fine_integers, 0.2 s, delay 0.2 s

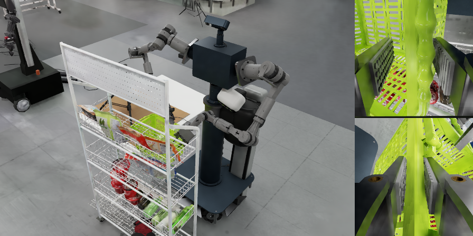R 113 -234 -151, 36 81 -46, 73 6 68, 15. L 235 -79 -160, 3 -54 -84, -7 84 -54, 37. Camera 1488 1054 1192, -61 -55 -56, -67 74 0
11286,-23355,-15061,-13513,-21821,-15509,1532,23535,-7853,-15958,-1215,30030,-8747,3691

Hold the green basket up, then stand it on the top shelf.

11296,-23310,-15002,-13494,-21840,-15548,0,23477,-8218,-16581,-1169,30026,-8721,0
